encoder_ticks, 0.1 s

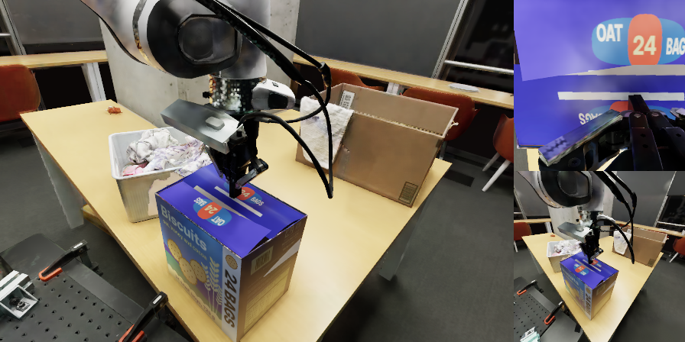R joints -24 6 4 -126 -1 132 -11, 513 -185 248, 1 0 -100, 14 99 0, 1. Camera 170 -432 549, 74 44 -52, 54 -84 6
1773,2112,2097,619,2036,3545,1921,1

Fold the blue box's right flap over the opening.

1772,2091,2096,586,2035,3558,1916,0
